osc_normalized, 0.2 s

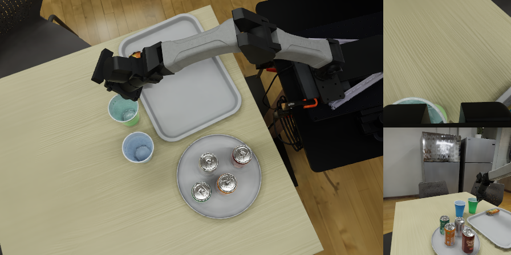R 599 -80 106, 57 -20 -80, -46 -88 -11, 6. Camera 490 322 1104, -6 -25 -97, -97 25 -1

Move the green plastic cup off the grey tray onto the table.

[-0.003, -0.010, -0.012, 0.000, 0.003, -0.007, 0.91]
